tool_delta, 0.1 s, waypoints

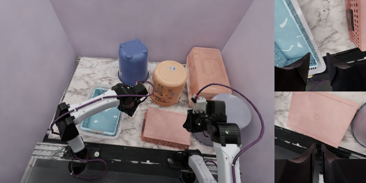R 256 694 255, -27 80 54, 96 20 18, 12. L -43 765 355, 5 95 30, 87 10 -48, 39. Camera 939, 2 84 54, 100 -2 0

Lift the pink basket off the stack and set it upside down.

R467554528483481478499 L498467517500476477496
